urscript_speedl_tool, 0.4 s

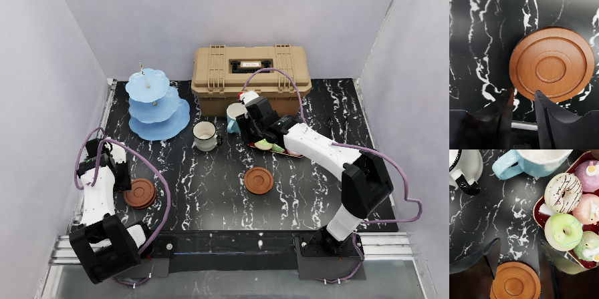R 64 803 538, -33 72 61, 89 1 46, 42. L -366 868 366, -8 94 33, 99 3 16, 24. Camera 947, -2 86 51, 100 3 0

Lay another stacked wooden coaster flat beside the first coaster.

speedl(in_tool([0.051, -0.092, 0.047, 0.13, 0.02, -0.12]), a=5) # right
rq_move(150) # right
speedl(in_tool([-0.001, -0.037, -0.003, 0.01, 0.01, -0.05]), a=5) # left
rq_move(187) # left
